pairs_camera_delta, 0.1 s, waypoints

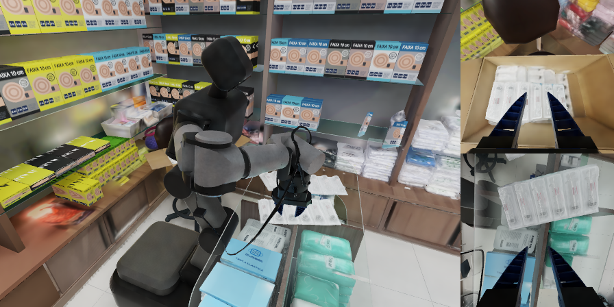R 202 210 851, 7 73 68, 98 10 -20, 42. L -245 -95 1813, -29 40 87, 89 -21 40, 43. Camera 693, 0 -88 -48

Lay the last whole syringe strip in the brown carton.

R: position x=-20 y=+20 z=-57 rotation rx=+1.5 ry=+5.3 rz=+2.6 grip=+1 | L: position x=+50 y=-31 z=-6 rotation rx=+0.5 ry=+0.7 rz=+0.2 grip=+1
